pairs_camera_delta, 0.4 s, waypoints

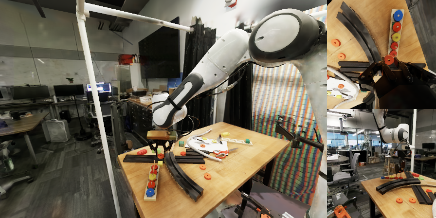R -15 257 700, 1 97 24, -100 0 3, 36. Camera 524, -3 -97 -24

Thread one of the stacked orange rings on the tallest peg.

position x=-33 y=+12 z=+8 rotation rx=+0.1 ry=+1.2 rz=-0.7 grip=-36
